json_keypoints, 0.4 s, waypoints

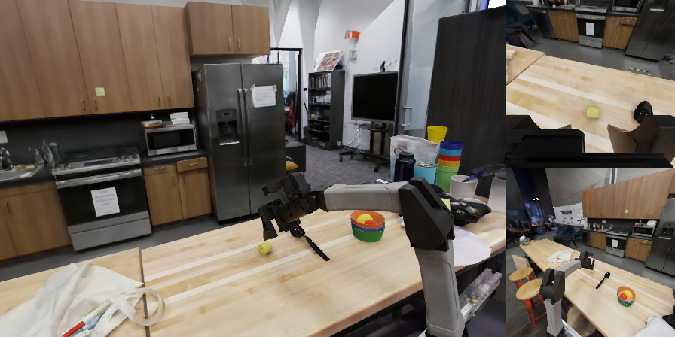R 485 156 102, 79 23 -57, 27 -96 -1, 74. Camera -213 547 572, 87 -41 -29, -44 -90 -6
{"arm": {"points": [390.2, 128.9, 171.0, 471.9, 201.4, 102.7, 497.5, 111.2, 102.0]}}

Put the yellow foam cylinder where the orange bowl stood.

{"arm": {"points": [387.4, 128.4, 173.9, 469.6, 199.6, 105.0, 494.3, 109.2, 104.7]}}
